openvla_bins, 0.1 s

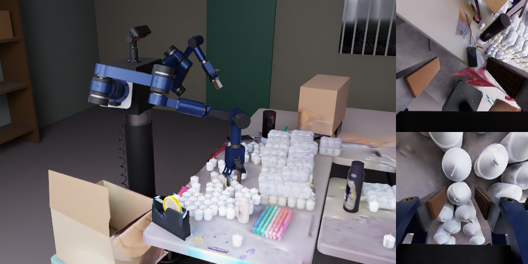R 164 234 1728, -1 94 34, -91 14 -39, 46. L 137 -278 2366, 52 85 11, 16 3 -99, 75. Camera 847, 0 -94 -34

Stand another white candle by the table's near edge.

128 128 128 128 128 128 87 128 128 128 128 128 128 254
